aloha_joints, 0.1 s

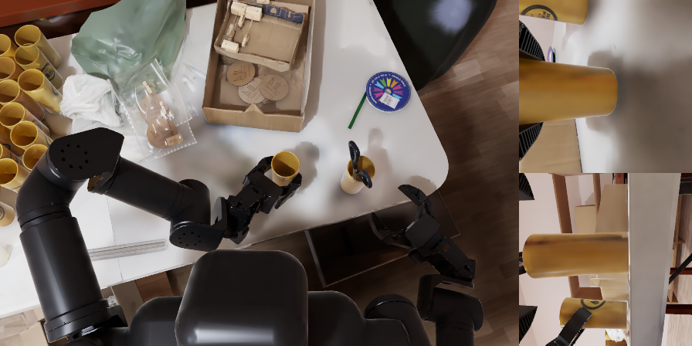R joints 39 -23 -24 -108 144 17 -53, 322 -314 97, 77 64 1, -64 77 0, 94. L joints 79 159 46 -125 -78 19 -52, 398 -95 89, 63 -53 -57, 64 77 -1, 59. Camera 59 -22 1138, 30 -1 -95, -3 -100 0
[1.382, 2.777, 0.797, -2.175, -1.359, 0.337, -0.906, 0.62, 0.686, -0.404, -0.418, -1.889, 2.520, 0.304, -0.931, 1.00]

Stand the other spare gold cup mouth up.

[1.384, 2.779, 0.796, -2.172, -1.362, 0.338, -0.906, 0.61, 0.686, -0.404, -0.418, -1.889, 2.520, 0.304, -0.931, 1.00]
